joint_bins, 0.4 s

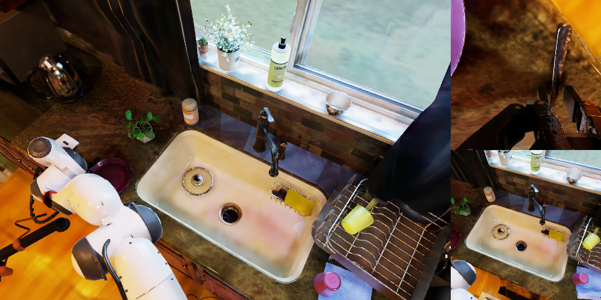R joints 67 68 14 -52 -25 143 39, 248 857 19, 16 40 -90, -73 67 17, 25. Camera 78 -28 1074, 46 29 -84, 54 -84 0

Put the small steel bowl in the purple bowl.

128 127 128 126 128 129 128 71
